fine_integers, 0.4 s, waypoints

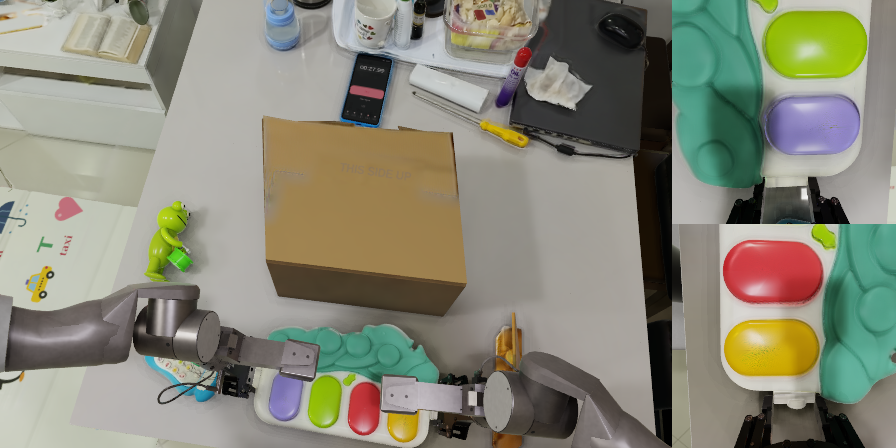R 261 -175 31, 3 21 -98, 100 1 3, 38. L 269 128 30, -5 -20 -98, -100 1 5, 38. Camera 161 -24 927, 39 6 -92, 14 -99 0
26124,-17513,3071,-21052,-21416,-2577,3815,26863,12815,2995,20893,-20901,1583,3799

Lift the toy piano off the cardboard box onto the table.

26239,-17634,2719,-21060,-21432,-2541,0,27018,13016,2673,20949,-20888,1578,0
